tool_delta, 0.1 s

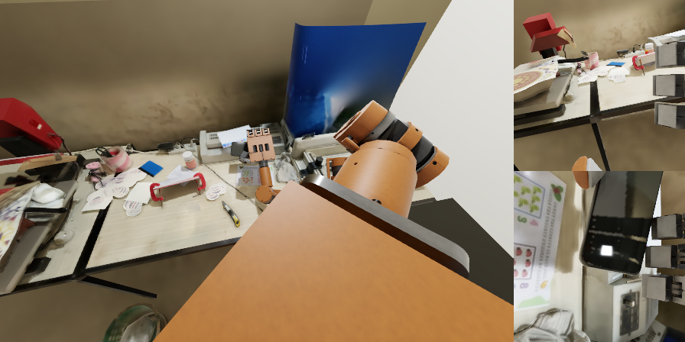R -42 655 698, -18 94 29, -65 11 -75, 66, tips -131 -42 140, -178 -129 127, -149 -154 125, -118 -174 116. L -587 563 -151, -74 38 56, 48 -29 83, 87, tips -133 49 137, -180 148 125, -155 177 124, -127 200 113. Base. Head -52 48. Camera 783, 0 76 65, 100 0 0

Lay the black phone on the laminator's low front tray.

R516510527497509480499t500500500i500500500r500500500 L500500500500500500499t500501500i499501500m500500500r499501500 B500500500
